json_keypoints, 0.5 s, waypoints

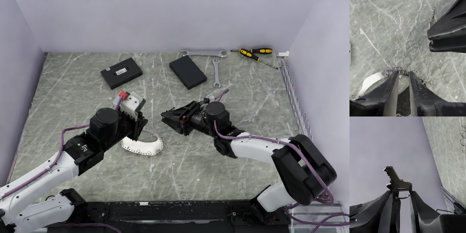R 286 11 177, 55 79 -26, -31 -9 -95, 20. L 260 85 202, 74 -58 -34, -60 -80 4, 13. Camera -177 10 952, 51 -3 -86, -1 -100 3
{"right": {"points": [219.1, -84.2, 208.0, 291.8, 12.7, 196.2, 279.3, 9.2, 158.5]}, "left": {"points": [171.0, 154.6, 242.2, 250.2, 72.0, 202.6, 269.9, 97.8, 201.3]}}

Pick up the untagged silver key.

{"right": {"points": [204.5, -66.4, 191.9, 288.6, 20.1, 202.6, 281.5, 24.6, 170.9]}, "left": {"points": [174.0, 142.0, 241.9, 249.0, 53.1, 208.4, 270.4, 76.9, 208.4]}}
